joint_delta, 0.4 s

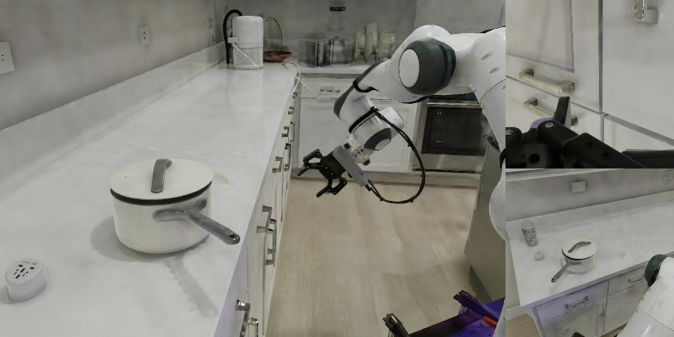R joints -11 48 -4 -88 69 131 -30, 754 -52 -92, 39 61 -69, 39 57 72, 87. Camera -272 630 449, 84 -40 -37, -43 -90 0

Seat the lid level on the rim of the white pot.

R504496496498494501509497
